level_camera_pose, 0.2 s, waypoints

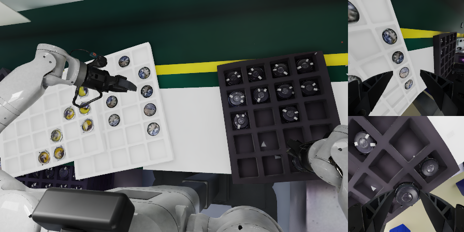R 166 789 -15, -6 100 -5, 78 1 -63, 53. L -372 750 233, 55 83 -9, 82 -55 -12, 75. Camera 865, -26 95 17, 96 27 0
R542697246494600495578501437053 L407688308555583491582445488075

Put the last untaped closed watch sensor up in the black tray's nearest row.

R542701246494600495577501437036 L407688308555583491582445488076
